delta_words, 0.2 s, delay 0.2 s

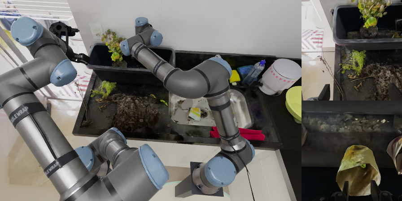R -46 848 807, -1 99 -17, 100 0 -4, 37. L -323 550 555, 2 86 50, 100 3 -9, 87. Camera 993, 1 84 54, 100 -1 0

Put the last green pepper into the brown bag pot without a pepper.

R right 12 up 32 near 9 tipaway 5 ccw 8 tipleft 5 open 1 L open 1
